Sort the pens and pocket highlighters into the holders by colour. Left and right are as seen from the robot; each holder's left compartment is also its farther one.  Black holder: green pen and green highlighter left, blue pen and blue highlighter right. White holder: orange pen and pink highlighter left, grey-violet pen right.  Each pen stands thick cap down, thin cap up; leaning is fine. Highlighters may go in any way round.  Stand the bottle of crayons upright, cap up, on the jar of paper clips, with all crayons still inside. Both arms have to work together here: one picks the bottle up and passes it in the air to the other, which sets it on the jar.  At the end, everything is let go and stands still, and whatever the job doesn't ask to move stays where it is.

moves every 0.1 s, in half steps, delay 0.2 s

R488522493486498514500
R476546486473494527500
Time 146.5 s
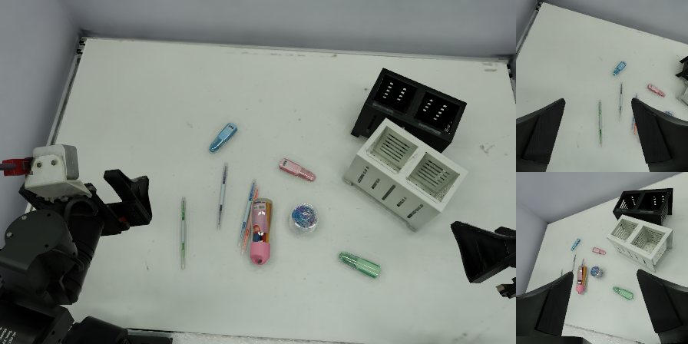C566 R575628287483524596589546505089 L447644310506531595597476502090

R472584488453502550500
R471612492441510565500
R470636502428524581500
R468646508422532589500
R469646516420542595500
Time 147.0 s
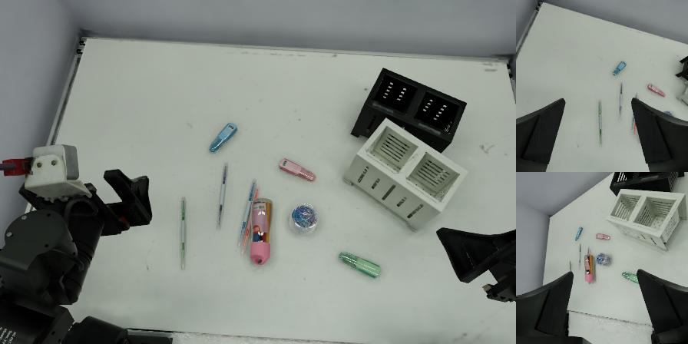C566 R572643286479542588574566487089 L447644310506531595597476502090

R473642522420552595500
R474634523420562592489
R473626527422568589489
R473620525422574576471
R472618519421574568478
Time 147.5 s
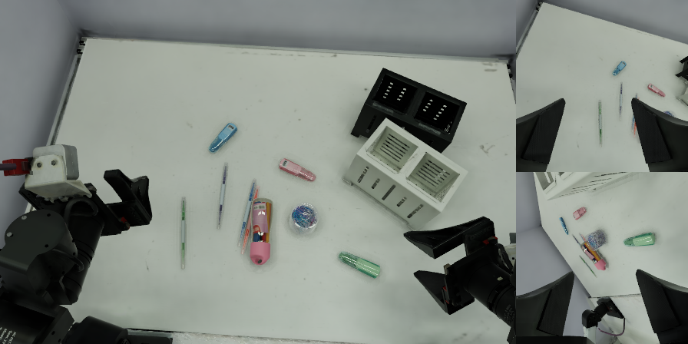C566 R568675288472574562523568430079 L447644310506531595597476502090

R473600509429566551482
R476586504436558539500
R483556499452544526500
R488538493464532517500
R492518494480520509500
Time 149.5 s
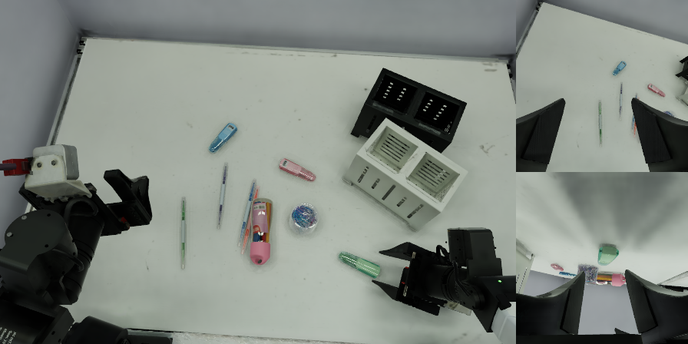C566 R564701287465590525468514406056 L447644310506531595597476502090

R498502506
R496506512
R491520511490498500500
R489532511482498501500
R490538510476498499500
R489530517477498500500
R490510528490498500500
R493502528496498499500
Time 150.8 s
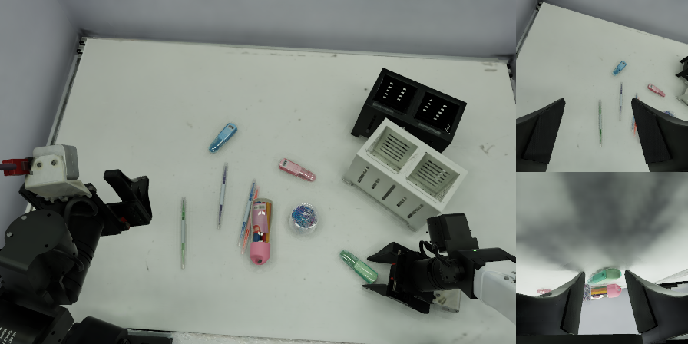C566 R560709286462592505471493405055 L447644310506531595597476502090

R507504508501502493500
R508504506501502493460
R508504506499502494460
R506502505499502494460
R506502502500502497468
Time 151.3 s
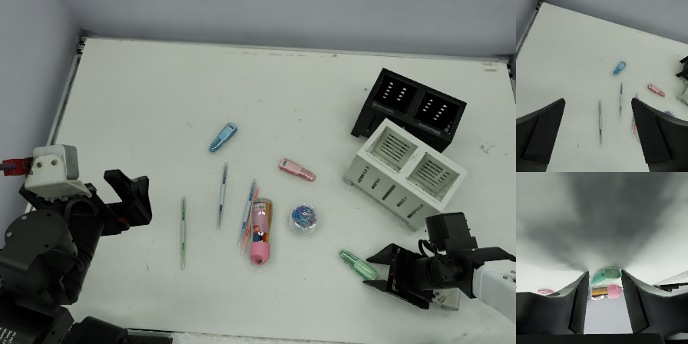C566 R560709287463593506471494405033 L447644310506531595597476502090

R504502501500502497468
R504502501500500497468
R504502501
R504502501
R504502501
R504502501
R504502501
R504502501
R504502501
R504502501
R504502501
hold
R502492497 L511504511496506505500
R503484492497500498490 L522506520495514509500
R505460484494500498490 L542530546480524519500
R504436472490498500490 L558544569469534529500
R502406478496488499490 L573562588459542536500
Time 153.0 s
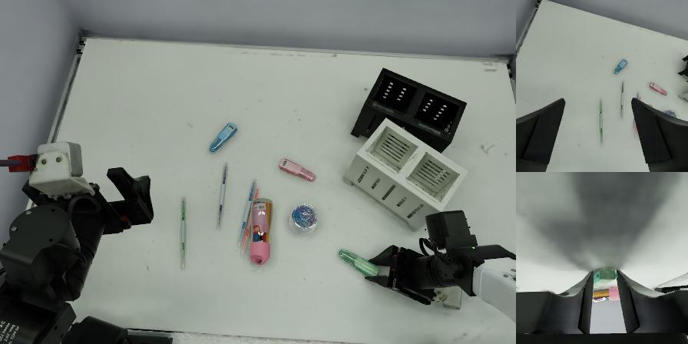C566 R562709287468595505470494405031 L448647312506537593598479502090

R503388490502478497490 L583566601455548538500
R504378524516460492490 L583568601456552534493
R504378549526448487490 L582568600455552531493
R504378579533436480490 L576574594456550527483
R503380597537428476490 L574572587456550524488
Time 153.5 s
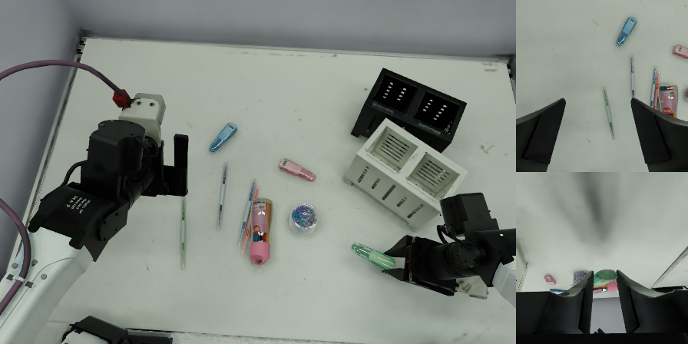C566 R566690291479598508481504402031 L460669330512573567598499482084

R504380605538422471490 L572580580454550520479
R503380606538420469490 L569588575451548520487
R500378607539418464490 L567586573452546516486
R498378608537418460490 L567582573454544512494
R500378620539422457490 L559566570465538508500
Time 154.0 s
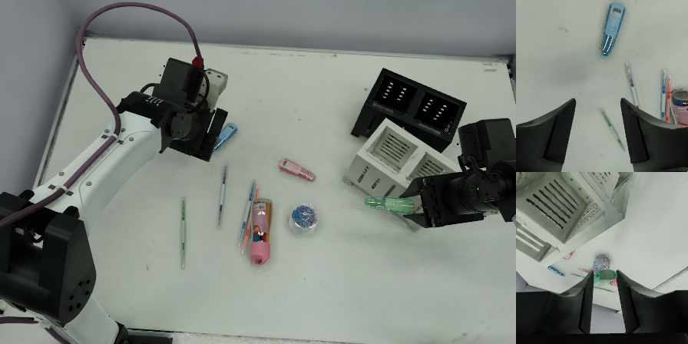C566 R570668315496596526522527406031 L472689351514592537591503458059

R500378630542424454490 L553552562472532506500
R502390646545428449490 L541528542485524503500
R501398656548430446490 L535510533492520501500
R504420663547434440490 L524496511496514499500
R506432673547436438490 L519488508500510497500
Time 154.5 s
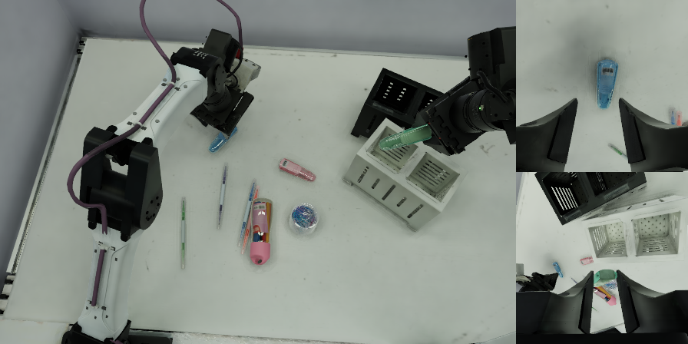C566 R573648342511586550565531431031 L481702368514596523584501445055

R507460666541442438490 L515488497500508497500
R505476662537446440490 L513490493498508499500
R500492635530454450490 L515490494498508499500
R493494619525458459490 L515490494498508499500
R483486586520464475490 L515490494498506499500
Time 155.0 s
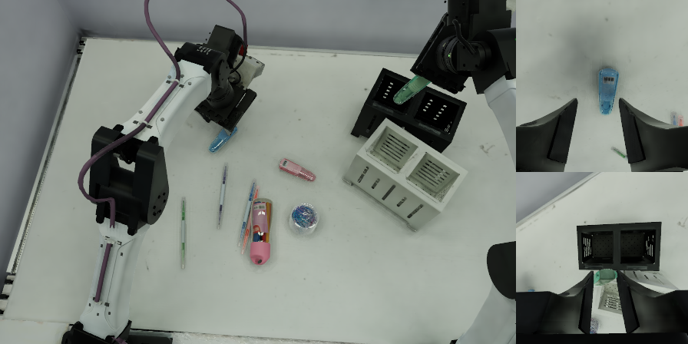C566 R579650369525572565590508456031 L481701369514596523583501444055

R476478563517470485490 L515490494500506497500
R471466540517476495490 L512492494500506497500
R470458532519480502490 L508496493
R468456528518482506490 L502498497
R468456528518484509490
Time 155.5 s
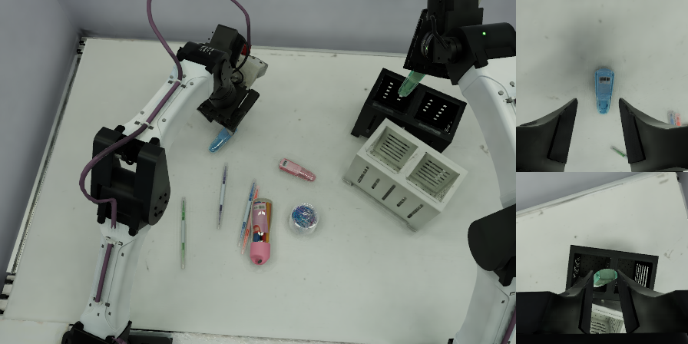C566 R581655376529569566594493466031 L483701369516596523581501441055

R466458527518484509490
R467462525518486509490
R467470522515486510490
R471474518513488510490
R480480509509492507490
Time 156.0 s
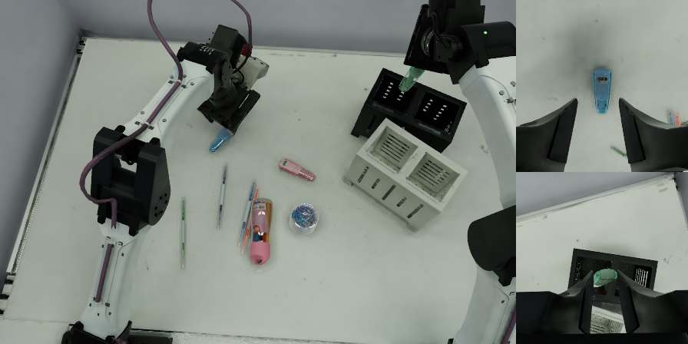C566 R580652378527566570595495469031 L483701369516596522581500441055

R489482504506494505490
R496486499
R499490494
R503490492
R503492492
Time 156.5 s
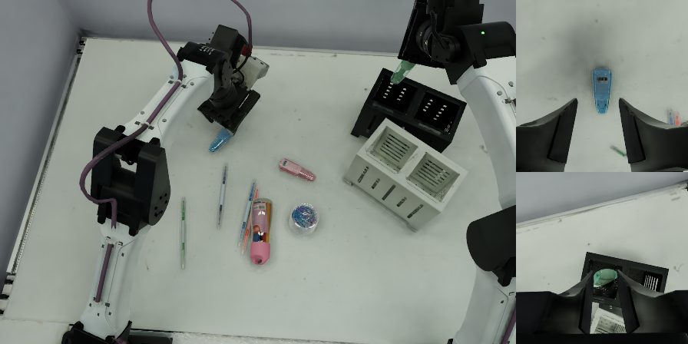C566 R576651381521564574596500473031 L483701369516596522581500441055

R503494492
R505498494
R504506495
R504512495
R502514497 L500496503
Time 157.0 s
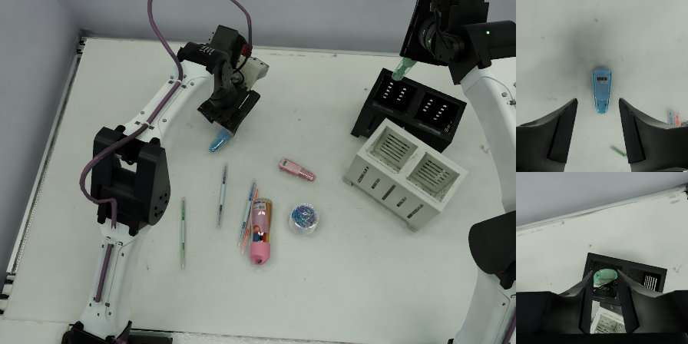C566 R576648380521563575596501473031 L483701368516596522581500441055

R504510498 L500494503
R503502500 L500494503
L500494503
L500494503
L500494503
L500494503
L500494503
L500496503
R498496519512502501490 L502500501
R493488541525502504490 L504504501500498500500
R491528537522502505490 L507514501497498500500
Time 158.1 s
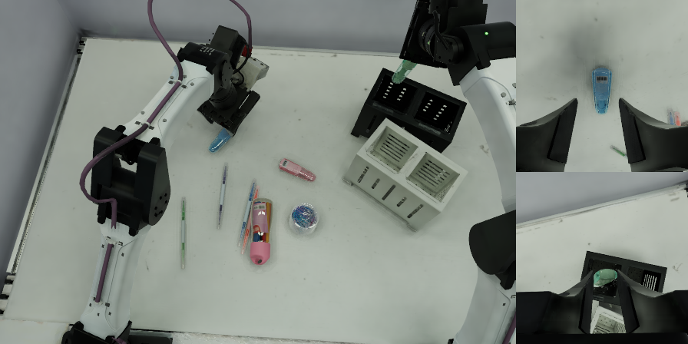C566 R577650380521564574596500473031 L483701368516596522581500441055

R489562524518502504490 L510524500496500502500
R488588509510500503490 L513538500493500502500
R486592504509500502490 L511552499490500503500
R483572509510500503490 L511568493486500504500
R481554511512500504490 L509576489485500506500
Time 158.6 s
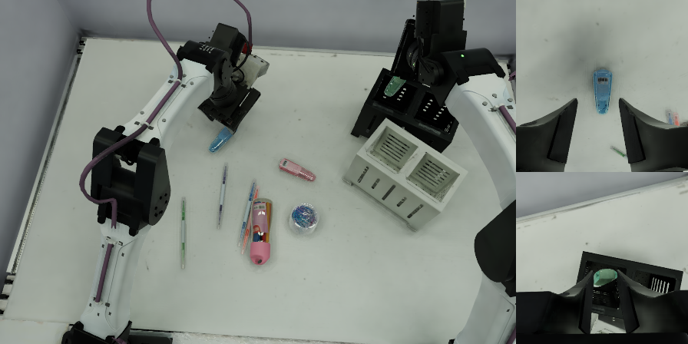C566 R577668380522564573596499472031 L484700370517596524581500441055

R484536510512500504490 L509568489486500504500
R487536507509502505490 L509554489489500504500
R489532501505502504490 L509540492492500504500
R488526499503502502490 L508534493493500502500
R490518500500502503490 L506536492493500502500
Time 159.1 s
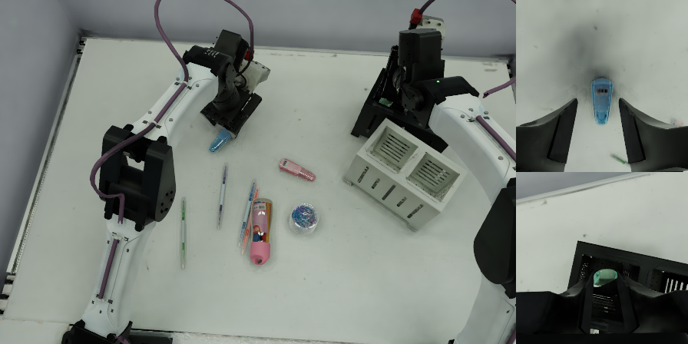C566 R575679379522564573596498473031 L484706370516597520581499441055

R493514499 L506538489492500504500
R494512501502502504514 L506538489492500504500
R494510501502502504505 L505536491492500504500
R494512501 L503524492493500502500
R494510501 L500506497
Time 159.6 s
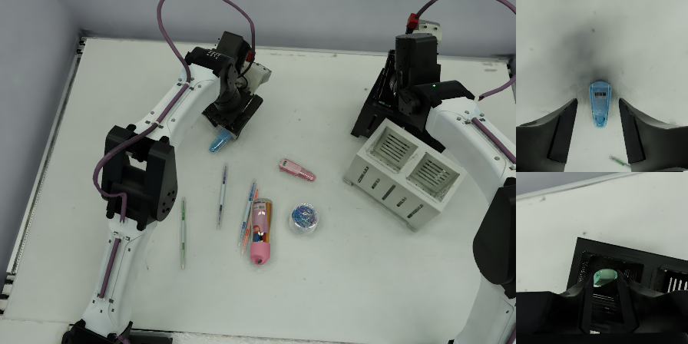C566 R575680378522564573596498473040 L485709369515597518581499441055

R494510501 L498506496
R494510501 L498506496
R496506502 L498506496
R496502502 L498504496
L498504496
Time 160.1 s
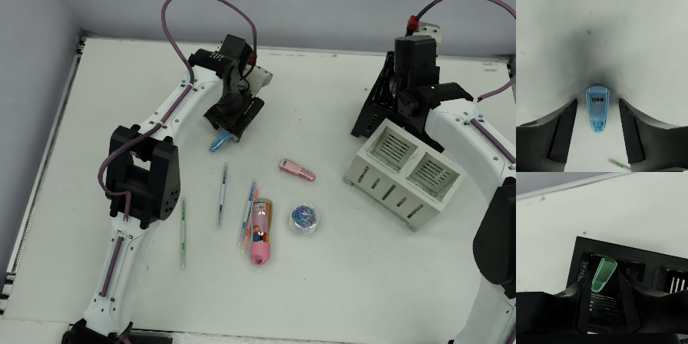C566 R574681378522564574596499472036 L485709369515597518581498441055

L498504496499500502460
L498504496499500502460
L498504496499500502460
L498498496500502500475
L498498496500502500475
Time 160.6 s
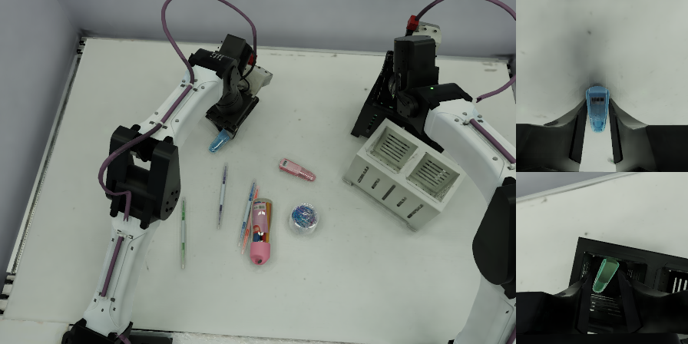C566 R574681379522564574596500472036 L485709369515597518581498441027

L498498496500502500475
L498500496
L498500496
L498500496
L498500496
L498500496
L498500496
L498500496
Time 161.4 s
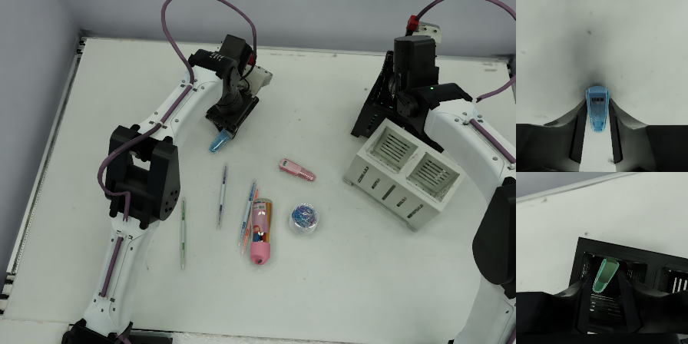C566 R574681379522564574596500472036 L485709369515597518581499441027

hold
hold
hold
hold
hold
hold
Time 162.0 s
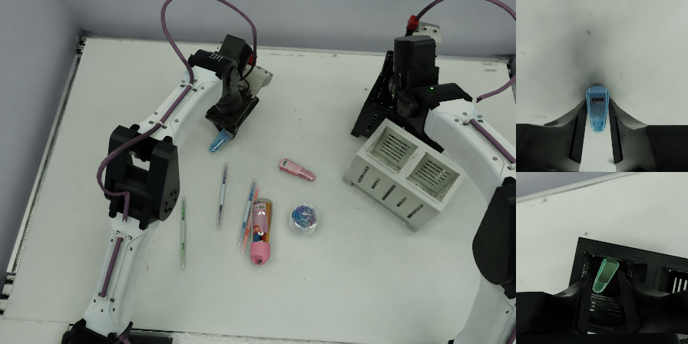C566 R574681378522564574596500472036 L485709369515597518581499441027

R504506485491498498500 L500492497
R507508472482498496500 L498484499500498500490
R507480478486498499500 L504460501504496495490
R506446489492496501500 L510436500509492492490
R494394513513494510500 L538410500510474477490
R485350539536492519500 L569382506515454461490
R469346524549488528500 L615364512513428442490
R457346499557486537500 L648358513507410427490
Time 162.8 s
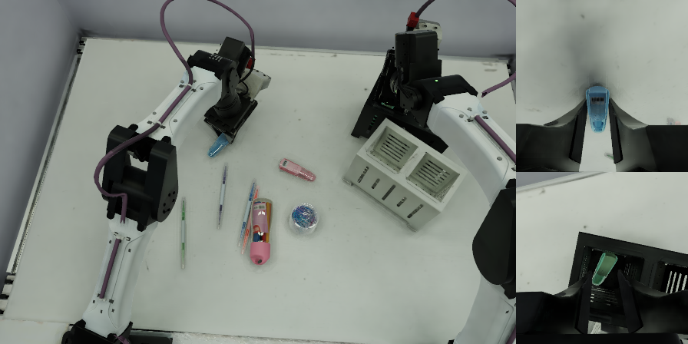C566 R573677377519567572597500474036 L486707365516597515585494447027

R447370458559482544500 L665366513495400419490
R439404426556480549500 L667376512483394415490
R433426411552476551500 L659378511471394414490
R421430410552474551500 L653370513464394413490
R421426410550472550510 L644356517459396414490
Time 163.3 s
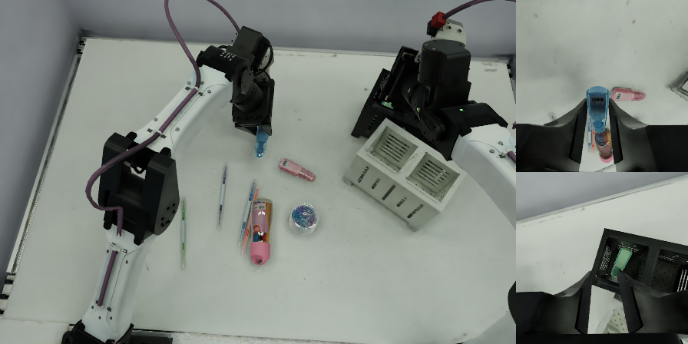C566 R566664365500551586596525485036 L510694360538590521592461499027

R425422408548472548510 L640348519454400413490
R441426420542476541508 L632348520452410419490
R454432433536480536500 L622354517451418423490
R468450457526486525500 L605368519457432435490
R478468470516492518500 L589376519465442444490
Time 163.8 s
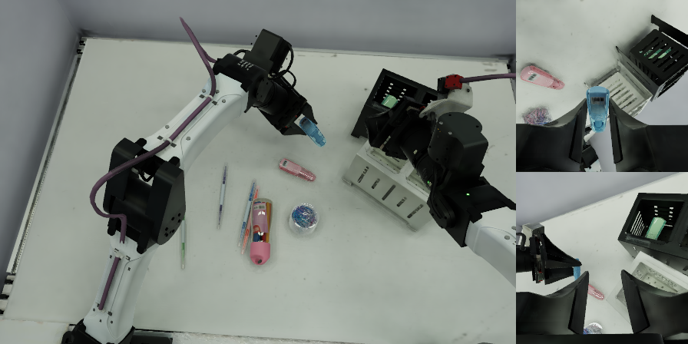C566 R556659345479531593588547504045 L532683357557580521556444562027

R486478486509496512500 L564390522478458457490
R491484493507496508500 L547400527490468467490
R494482498507498508500 L532408530503478474490
R496482499506498505500 L526412531510486477490
R496480499506498505500 L523416529516492480490
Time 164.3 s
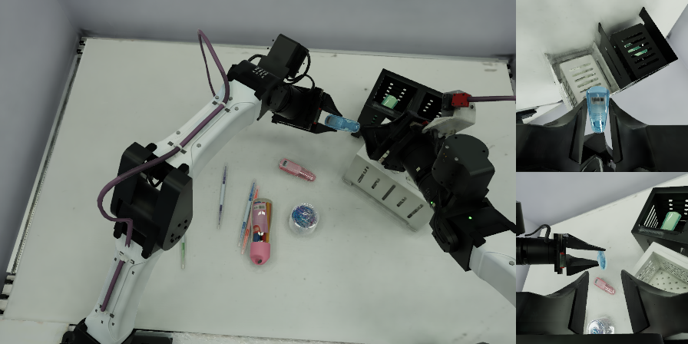C566 R554659341475527593585552508045 L542678356563576519529455585027

R496478499508498506500 L523418529518494481490
R496478499508498506500 L522418527519496482490
R496478499506498505500 L522418527519498482490
R497480500508498503500 L520424523519498482490
R497484500506498502500 L516444515516500487490
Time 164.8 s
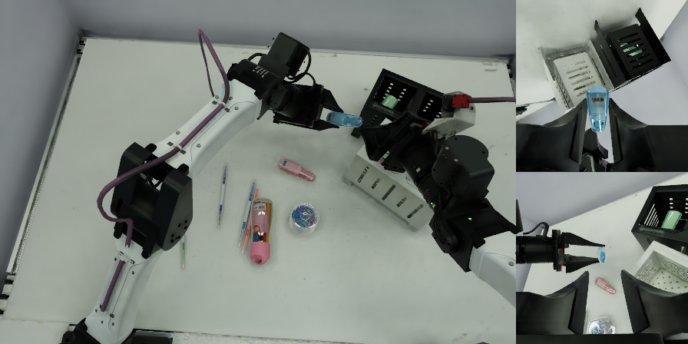C566 R554658341475526593585553508045 L543674358564574521524454586027

R498490503 L506468505508500493490
L503484500
L498494499
L498496499
hold
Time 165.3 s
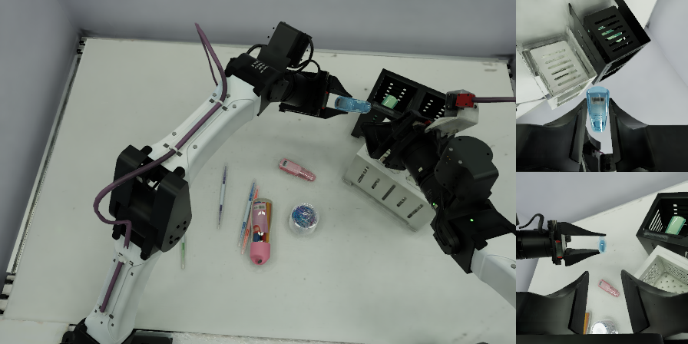C566 R553655341473523594584554511045 L545668360568568526521448583027

L498496499
hold
hold
hold
hold
L498504499
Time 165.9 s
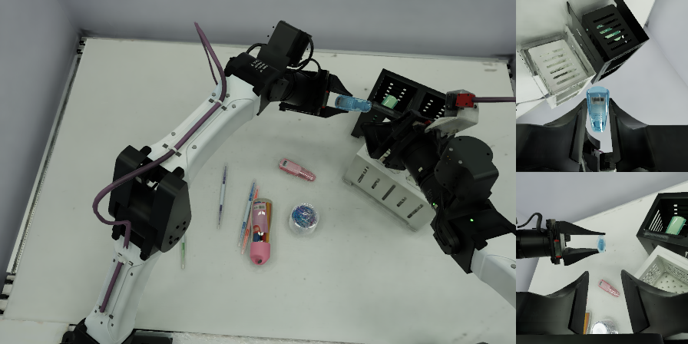C566 R553655341473523594584554511045 L545667360568568526521447582027

L498504499
R497496510502500501500 L498504499
R495490519504500501500 L498504499
R489494540 L498504499
R484492559 L498506499
R482486568506500502500 L498506499
R481480566507500501500 L498506499
R486476550509500502500 L500506500
